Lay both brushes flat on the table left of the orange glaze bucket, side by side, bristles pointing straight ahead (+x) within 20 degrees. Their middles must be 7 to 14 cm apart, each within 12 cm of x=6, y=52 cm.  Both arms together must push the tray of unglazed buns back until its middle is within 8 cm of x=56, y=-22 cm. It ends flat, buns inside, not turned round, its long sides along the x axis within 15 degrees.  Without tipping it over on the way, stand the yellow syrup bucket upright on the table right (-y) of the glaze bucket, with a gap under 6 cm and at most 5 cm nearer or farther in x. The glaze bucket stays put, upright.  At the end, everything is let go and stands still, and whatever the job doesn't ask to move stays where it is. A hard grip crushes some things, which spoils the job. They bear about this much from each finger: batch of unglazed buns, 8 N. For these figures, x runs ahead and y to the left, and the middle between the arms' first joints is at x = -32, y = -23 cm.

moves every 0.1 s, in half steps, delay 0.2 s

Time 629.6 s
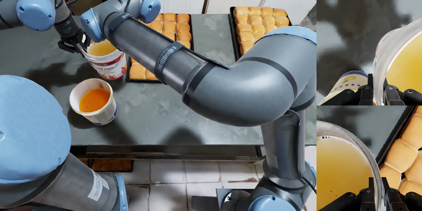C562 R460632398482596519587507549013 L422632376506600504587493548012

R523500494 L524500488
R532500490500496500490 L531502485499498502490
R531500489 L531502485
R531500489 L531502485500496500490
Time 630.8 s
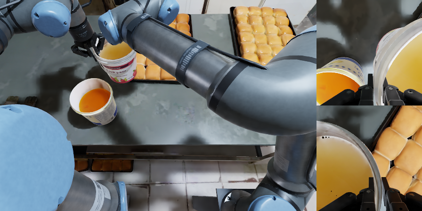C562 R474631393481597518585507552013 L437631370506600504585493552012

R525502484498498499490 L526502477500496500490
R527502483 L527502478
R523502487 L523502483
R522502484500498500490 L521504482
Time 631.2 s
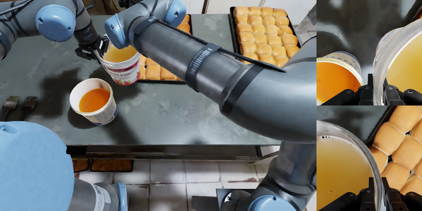C562 R478631390481596518584507553013 L442631366506600504584493553012

R520502483 L520502479500498500490
R521502477 L521504473
R520502479500498500490 L521502473498496499490
R522502480 L523502474
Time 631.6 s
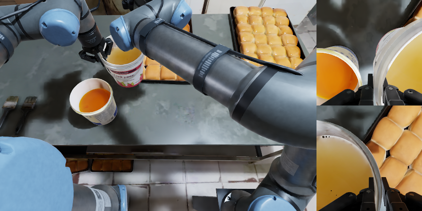C562 R482631387481596518584507554013 L446631363506600504584493554012

R522502480500496500490 L524502472
R523502478 L524504472500498500490
R518502483 L518504478
R517502482 L517504477
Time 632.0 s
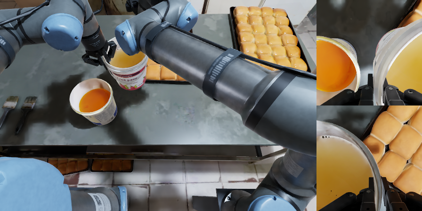C562 R485631383480596518583507555013 L449631359506600504583493555012

R515504481500498500490 L515504476500498500490
R516506474 L517506468
R516506474500496500490 L517506468497496501490
R517506473 L517506468
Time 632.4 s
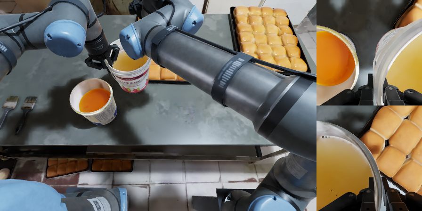C562 R488631379480596518582507556013 L453631354506600505582492556012

R516504474 L517506468
R516504474500498500490 L517506468
R512504482 L512506477500498500490
R508512484 L509514478
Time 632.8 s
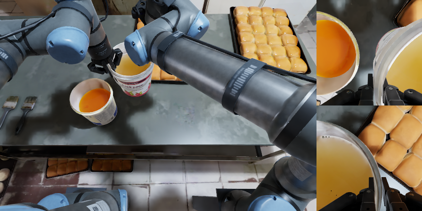C562 R491632374480596517581507558013 L456631349506600504581493558012

R506520485500498500490 L506522480
R508528481 L509528475500498500490
R509528482500496500490 L509528475
R509528482 L509528475497496501490
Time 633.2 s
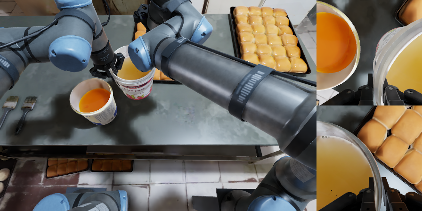C562 R493634371479596517581507559013 L458634345506600505581493559012

R509526482 L508528477
R508526481498498499490 L508528477
R505520487 L505522482
R505520487 L506522480
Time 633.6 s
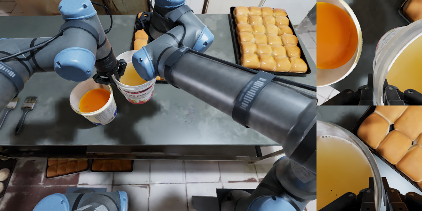C562 R494638368479596517580507560013 L459638342506600504580493560012

R505522482 L504522480
R508526477 L505528473
R507526479 L505526473
R507526479 L505528473
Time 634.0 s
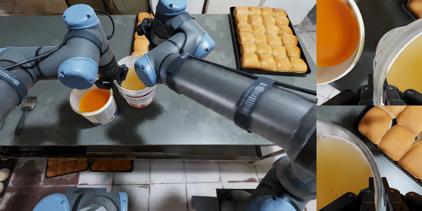C562 R495642365479596516579507560013 L460642339506600504580493560012

R508526477 L505528473
R507524479 L503526477
R506516476 L503518472
R503508472 L503510470
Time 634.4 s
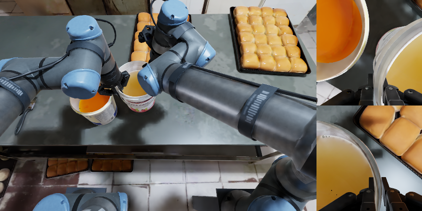C562 R496646361479596516579507560013 L461646334506600504580493560012

R504504471 L502506467
R503504472 L501506469
R503504477 L502506471
R502504479 L501506473
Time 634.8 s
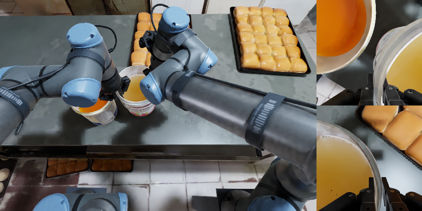C562 R496647356479596516579507560013 L462647330506600504580493560012

R503504481 L501506478
R503504481 L501506478
R504504484 L501506480
R503504486 L500506482
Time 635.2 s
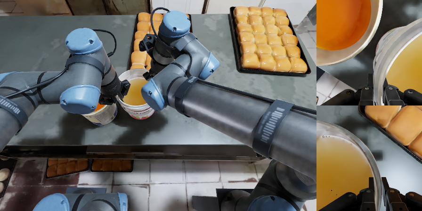C562 R496648352479596516579507560013 L462647326506600504580493560012

R502504488 L499506484
R502508492 L499508488
R502510496 L499512493
R503512499 L499514497
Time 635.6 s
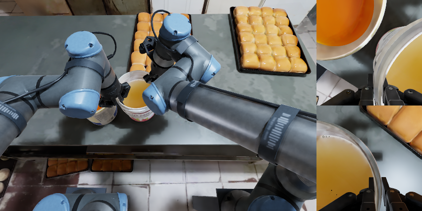C562 R497648350479596516579507560013 L462648324506600504580493560012

R503514499 L500516496
R501514498 L500514496
R500512500 L498514495
R500510500 L497512496
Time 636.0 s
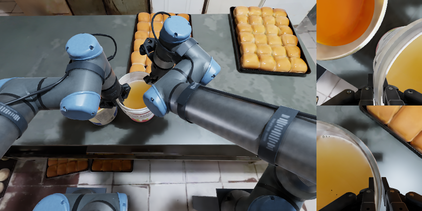C562 R497649350479596516579507560013 L462649323506600505580493560012

R500510500 L499512497
R503510499 L499512497
R503512499 L500512496
R501512498 L498512495
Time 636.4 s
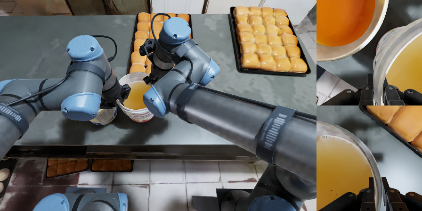C562 R497650350479596516579507560013 L462650323506600504580493560012

R501512498 L498512495
R501512498 L499512497
R503512499 L499512497
R503512499 L499512497
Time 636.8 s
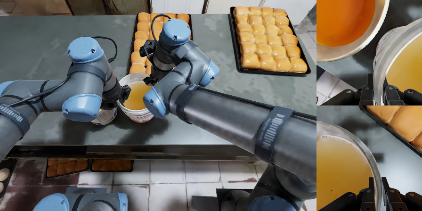C562 R497651350479596516579507560013 L462651323506600504580493560012

R501510498 L500510496
R501510498 L500510496
R501508498 L500508496
R501506498 L499506497
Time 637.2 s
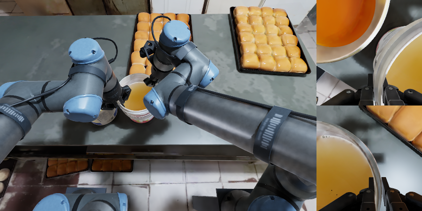C562 R497652350479596516579507560013 L462652323506600504580493560012

R501506498 L497506496
R501506498 L497506496
R501506498 L499506497
R503506499 L500504496
R503506499 L500504496
R503504499 L499504497
R503504499 L499504497
R503504499 L499504497
R503504499 L499504497
R503504499 L499504497
R503504499 L499504497
R503504499500500500524 L499504497500498500524
R503504499500500500524 L499504497500498500524
R503504499500500500524 L499504497500500500524
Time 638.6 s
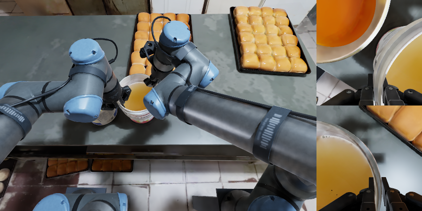C562 R497652350479596516579507560013 L462652323506600504580493560012

R500508496498498499514 L502506496498502499515
R500508496 L502506496
R499506497 L501504498
hold
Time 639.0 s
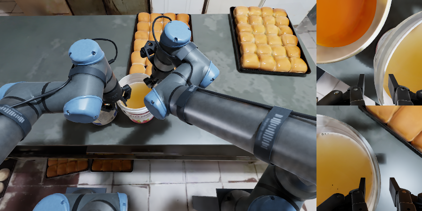C562 R497652350479596517579507561037 L462653323505600504580493560036

hold
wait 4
R500488500 L500488500
R500476500 L500476500
R500464500 L500464500
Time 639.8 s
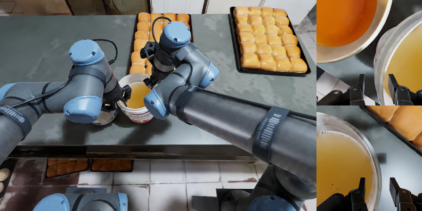C562 R497653350479596516579507561037 L462653323506600504579493560036

R499462502 L500464500
R499462502 L499464502
R499464502 L501464503
R500464500 L501462503
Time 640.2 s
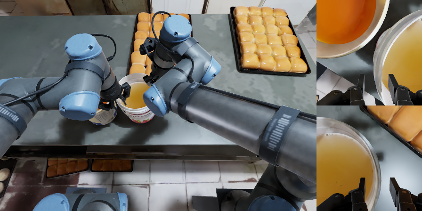C562 R497648350479596516579507561037 L462648322506600504579493560036

R500464500 L502464501
R500462500500500500540 L500464500502500501540
R499462502500500500540 L500464500502500501540
R499462502500500500540 L499464502502500501540
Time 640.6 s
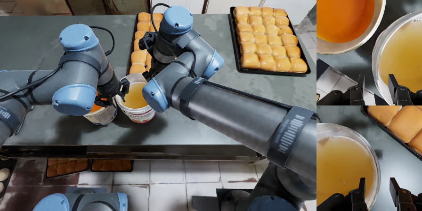C562 R497642350479596516579507561038 L462642323506600504580493560036

R499464502502500501536 L499464502500500500537
R500464500502500501523 L499464502500500500524
R500464500502500501510 L500462500500500500511
R500462500 L500462500
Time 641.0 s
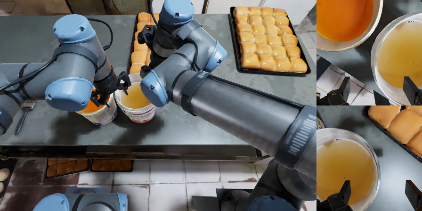C562 R497636350479596516579507561083 L462636323506600504580493560081

R499462502 L500464500
R499474502 L501476503
R500488500 L501488503
hold
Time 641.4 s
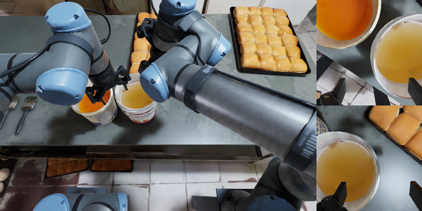C562 R497630350479596516579507561088 L462630323506600504580493560087

hold
hold
hold
hold
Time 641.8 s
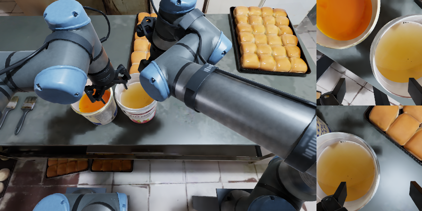C562 R497629350479596516579507561088 L462629323506600504580493560087

hold
hold
hold
hold
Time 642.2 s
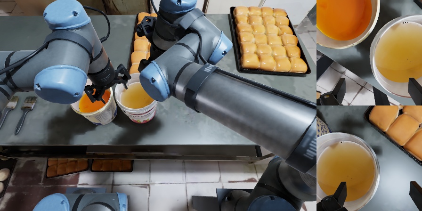C562 R497629350479596516579507561088 L462629323506600504580493560087

hold
hold
hold
hold
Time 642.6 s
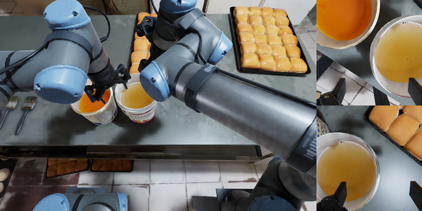C562 R497629350479596516579507561088 L462629323506600504580493560087

done
